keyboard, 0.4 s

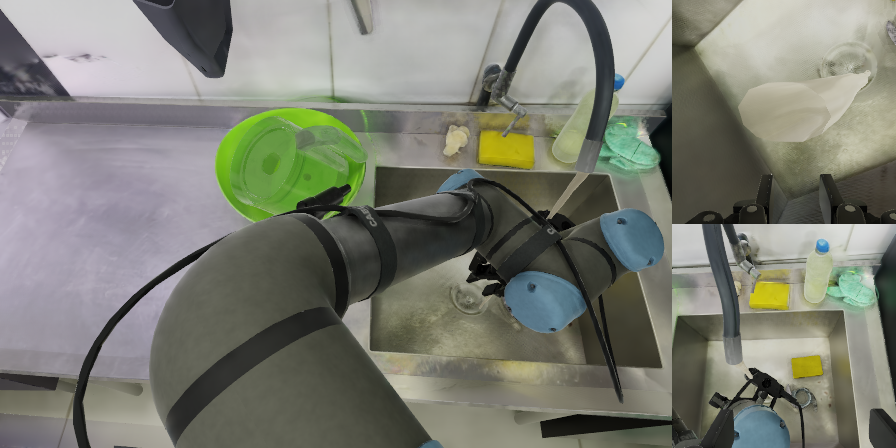R 385 337 252, 2 87 49, 100 3 -8, 88. L 240 755 284, -30 94 18, 75 35 -55, 34. Camera 1017, -3 87 48, 100 4 0

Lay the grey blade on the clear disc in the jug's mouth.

L> d93 f60 w1 k3 q8 l10 x4
